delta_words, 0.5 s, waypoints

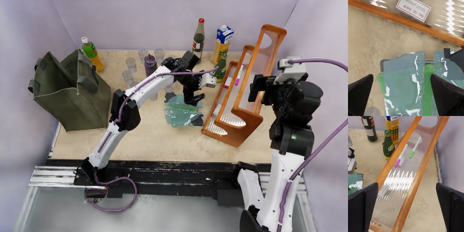R 311 522 391, 5 24 97, 100 -9 -3, 90. L 105 779 516, 63 77 -4, -8 1 -100, 90. Camera 890, 0 89 46, 100 0 0

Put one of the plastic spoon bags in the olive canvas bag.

R tipaway 0 L left 1 down 38 tipleft 3 open 1
